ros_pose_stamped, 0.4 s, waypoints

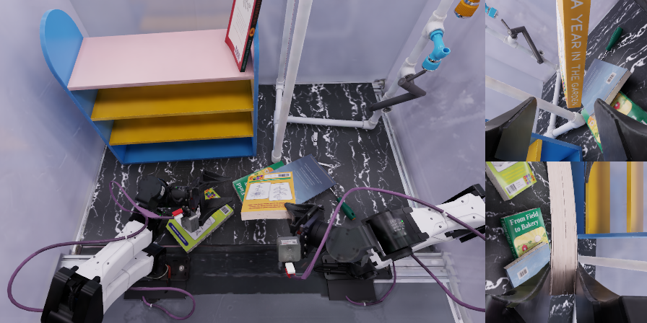R 73 -73 294, 49 79 -38, 59 2 81, 22. L 159 76 231, -5 -100 5, -57 -1 -82, 62. Camera -181 18 963, 51 2 -86, 0 -100 -3
right_pose: {position: {x: 0.0727, y: -0.0730, z: 0.2935}, orientation: {x: 0.419, y: 0.716, z: 0.558, w: 0.013}}
right_gripper: {position: 0.0216}
left_pose: {position: {x: 0.1587, y: 0.0759, z: 0.2306}, orientation: {x: 0.189, y: -0.662, z: 0.686, w: 0.236}}
left_gripper: {position: 0.0624}

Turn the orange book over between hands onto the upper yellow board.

right_pose: {position: {x: 0.0714, y: -0.0731, z: 0.2902}, orientation: {x: 0.420, y: 0.719, z: 0.554, w: 0.009}}
right_gripper: {position: 0.0000}
left_pose: {position: {x: 0.1634, y: 0.0766, z: 0.2261}, orientation: {x: 0.210, y: -0.656, z: 0.688, w: 0.228}}
left_gripper: {position: 0.0636}
